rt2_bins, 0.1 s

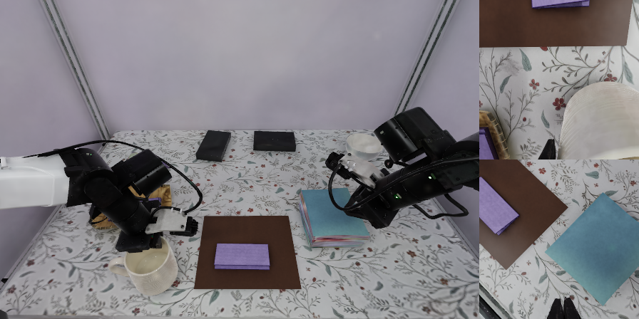R 246 -226 175, 33 36 -87, 73 -69 0, 0. L 215 180 88, 13 -17 -98, -99 -3 -13, 10. Camera -81 -20 578, 77 4 -64, 4 -100 -1

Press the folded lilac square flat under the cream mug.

0 128 128 128 128 128 128 255 131 119 129 127 128 127 255
